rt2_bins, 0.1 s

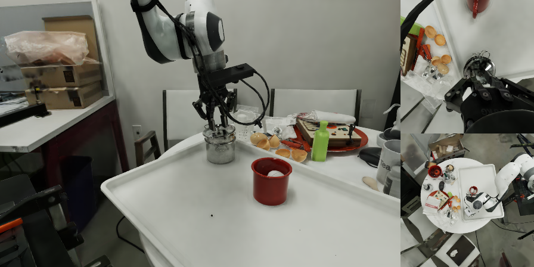R 673 163 115, 9 -6 -99, -95 30 -10, 32. Camera 158 -363 403, 59 70 -39, 75 -66 -6

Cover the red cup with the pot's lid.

0 128 128 128 128 128 128 171
